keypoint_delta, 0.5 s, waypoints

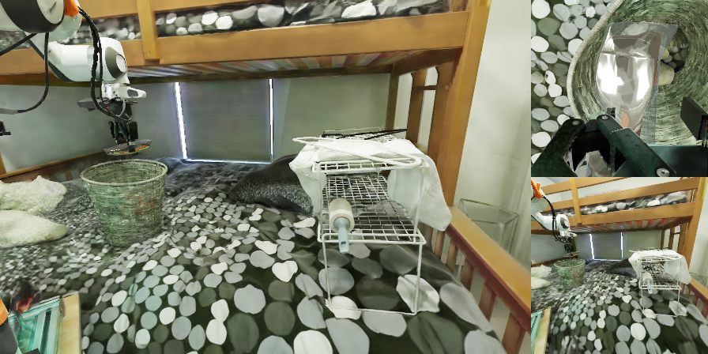R -490 169 925, 0 100 -3, -81 1 58, 65. Camera 533, -1 30 96, 100 4 0

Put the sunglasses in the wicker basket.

R499614521480500485487498479
